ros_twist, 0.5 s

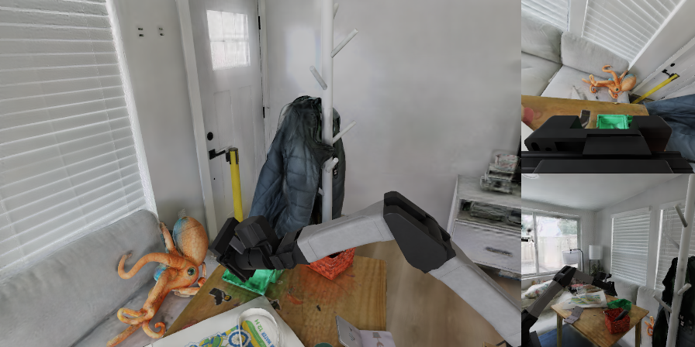R 650 31 80, 88 -20 -44, 0 -91 42, 30. Camera 215 578 623, 49 -79 -36, -86 -50 -6

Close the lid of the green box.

twist: {linear: {x: 0.011, y: 0.002, z: -0.062}, angular: {x: 0.00, y: 0.01, z: -0.01}}
gripper: {position: 0.030}
